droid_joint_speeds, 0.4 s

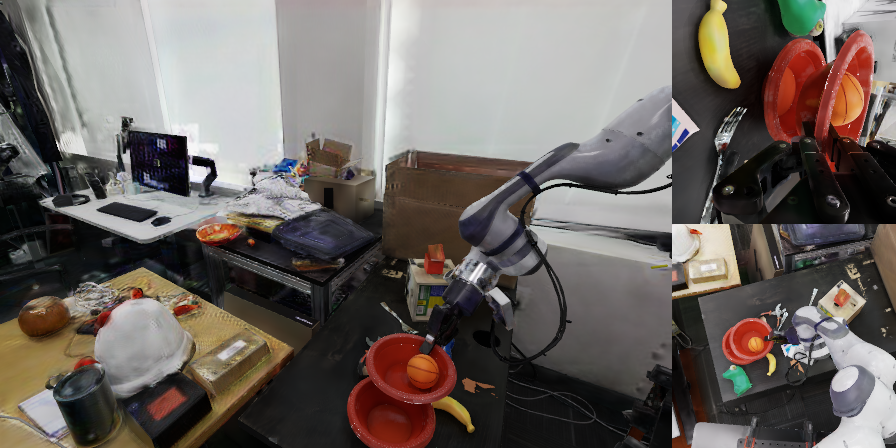R joints -51 65 39 -112 22 144 -47, 534 63 135, -1 79 -61, 0 61 79, 15. Camera 249 563 653, 70 -60 -38, -65 -76 0

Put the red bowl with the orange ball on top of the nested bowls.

[0.23, 0.05, -0.01, 0.00, 0.05, 0.26, 0.07, 0.82]
